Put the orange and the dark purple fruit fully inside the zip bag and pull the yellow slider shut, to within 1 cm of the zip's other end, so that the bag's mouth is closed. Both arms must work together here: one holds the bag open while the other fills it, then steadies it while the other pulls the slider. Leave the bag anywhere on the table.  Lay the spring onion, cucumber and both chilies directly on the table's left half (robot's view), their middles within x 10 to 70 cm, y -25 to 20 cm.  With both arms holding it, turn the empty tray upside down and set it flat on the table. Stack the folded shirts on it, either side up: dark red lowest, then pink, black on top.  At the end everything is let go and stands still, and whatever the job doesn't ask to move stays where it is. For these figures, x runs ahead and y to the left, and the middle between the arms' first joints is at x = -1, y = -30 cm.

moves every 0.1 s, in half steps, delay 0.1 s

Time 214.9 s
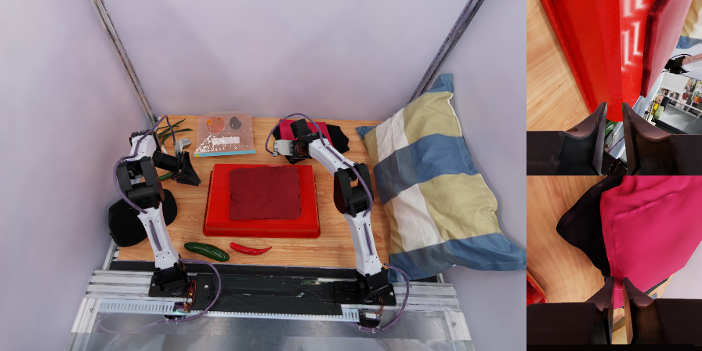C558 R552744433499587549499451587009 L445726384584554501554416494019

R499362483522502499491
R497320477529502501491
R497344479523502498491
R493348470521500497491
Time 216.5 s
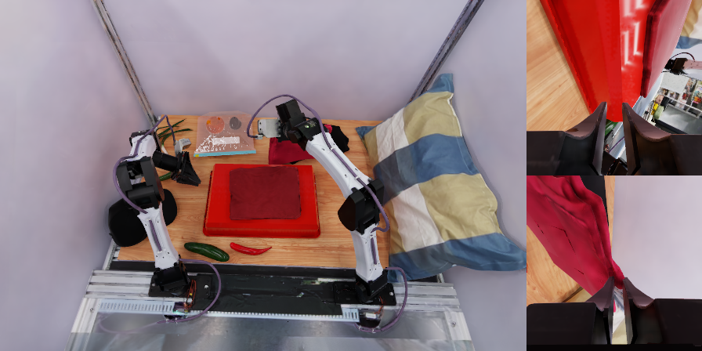C558 R535691424497567574495426567009 L445726384584554501554416494019

R456388449536512506491
R447390449536512508492
R451392454537512510492
R449390453540512511492
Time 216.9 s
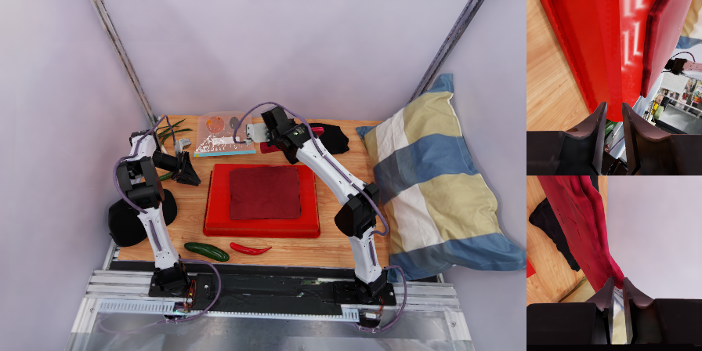C558 R525687418499562579493422562009 L445726384584554501554416494019

R452394456539512514492
R457398458539514514492
R476406469532514514492
R483410477532514514492
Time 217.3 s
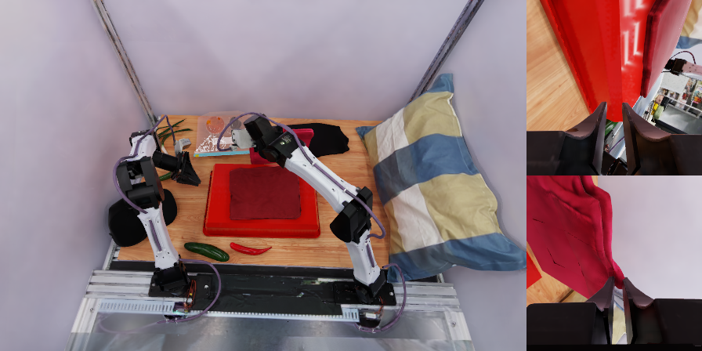C558 R515682411498554584492416554009 L445726384584554501554416494019

R489418481528514514492
R487430481526514510492
R484434479525512511492
R483444481522510510492
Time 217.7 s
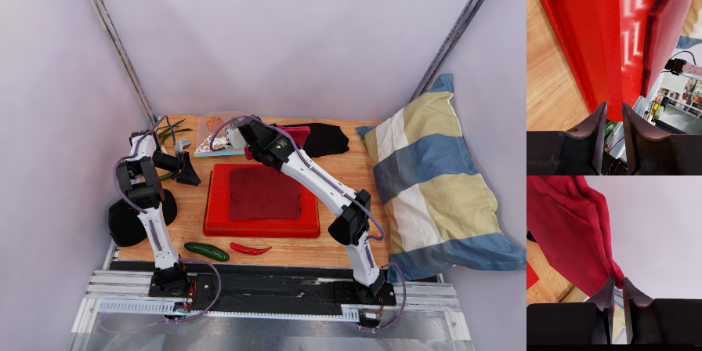C558 R511676409498548588495412548009 L445726384584554501554416494019

R487456486518510507492
R491460489517510508492
R492458491517510508491
R490458487517510508491
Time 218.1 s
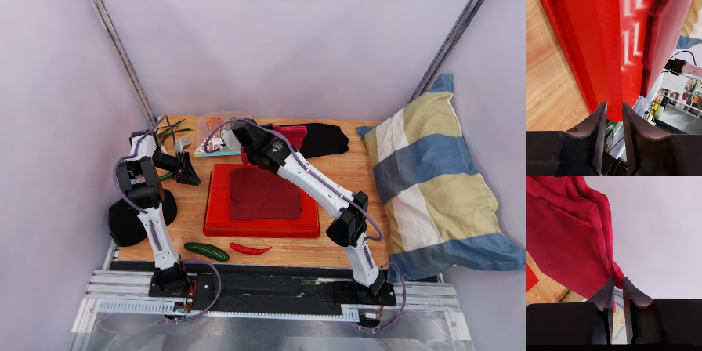C558 R508674407498545589495411545009 L445726384584554501554416494019

R493458488517510508491
R496462491515510509491
R501464493514508507491
R505464496512508508492
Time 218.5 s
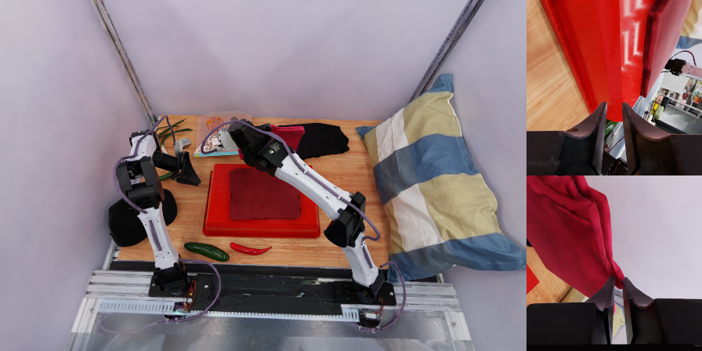C558 R506673406499544590495410544009 L445726384584554501554416494019

R505466496512508508491
R507466495512508508492
R505468496512508508492
R502472495510506507491
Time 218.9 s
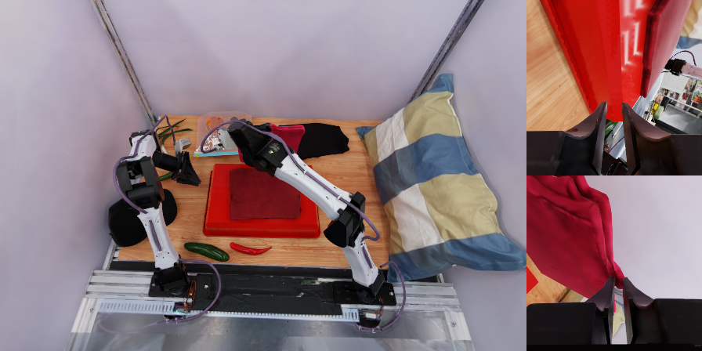C558 R507672406500542591497409542009 L445726384584554501554416494019

R502478495507504506492
R503482497
R504490498
R504494498
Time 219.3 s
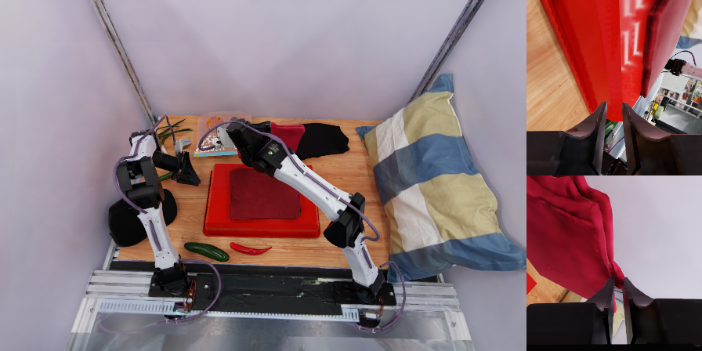C558 R506670406501538592500408538009 L445726384584554501554416494019

R504496498
R504496498
R504496498
R504496498
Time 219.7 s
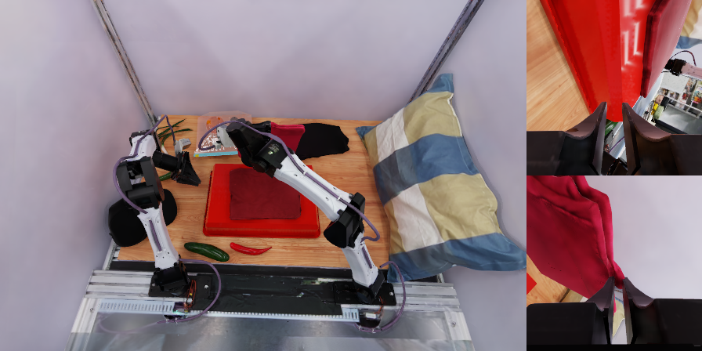C558 R507670406501538592500408538009 L445726384584554501554416494019

R502496499
R502496499
R502496499
R502496499
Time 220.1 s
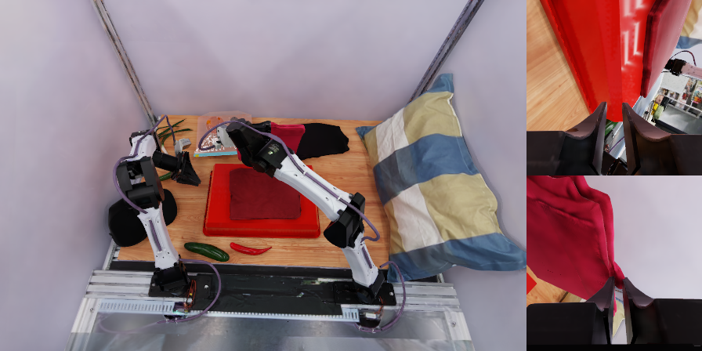C558 R507670406501538592500408538009 L445726384584554501554416494019

R502496499
R502496499
R502496499
hold
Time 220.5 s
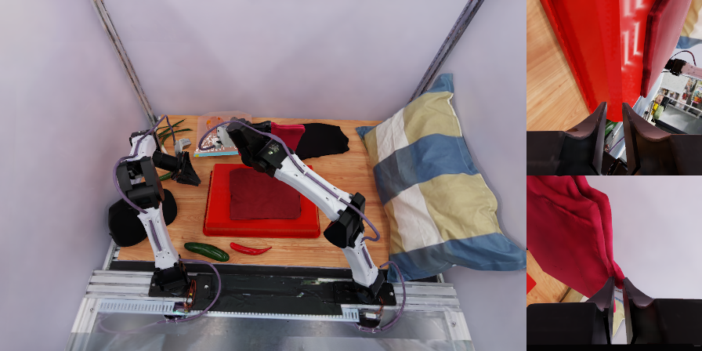C558 R507669406501538592500408538009 L445726384584554501554416494019

hold
hold
hold
hold
